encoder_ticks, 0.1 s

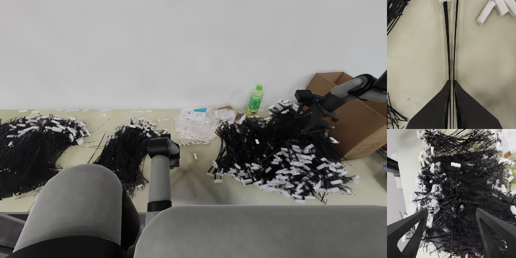R joints -48 79 -49 -98 18 6 -68, 477 -334 233, 5 37 -93, 99 -13 0, 79. L joints 22 -3 -3 -128 -6 88 5, 438 173 18, 34 4 -94, 9 -100 -1, 8. Torso joints 654. Base. Camera 64 62 635, 69 0 -72, 0 -100 0
1501,2947,1490,928,2250,2120,1272,79,2300,2014,2009,591,1982,3049,2101,8,654,0,0,2048

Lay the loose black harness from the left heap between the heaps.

1501,2947,1490,928,2250,2120,1272,80,2300,2014,2009,591,1982,3049,2101,34,654,0,0,2048
